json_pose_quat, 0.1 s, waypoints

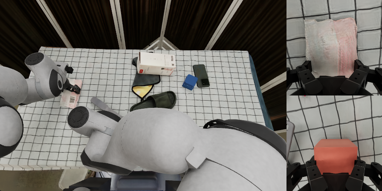R 318 185 46, 0 0 -100, -99 17 0, 60. L 540 406 9, 0 0 -100, -11 -99 0, 77. Camera 216 -13 835, 36 0 -93, 4 -100 1
{"right": {"position": [0.318, 0.185, 0.046], "rotation": [0.001, -0.643, 0.766, 0.001], "gripper": 0.060}, "left": {"position": [0.540, 0.406, 0.009], "rotation": [0.001, -0.998, 0.056, 0.001], "gripper": 0.077}}

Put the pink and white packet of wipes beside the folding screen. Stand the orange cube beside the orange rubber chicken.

{"right": {"position": [0.319, 0.185, 0.047], "rotation": [0.002, -0.646, 0.763, 0.001], "gripper": 0.020}, "left": {"position": [0.539, 0.406, 0.034], "rotation": [0.002, -0.998, 0.059, 0.000], "gripper": 0.037}}
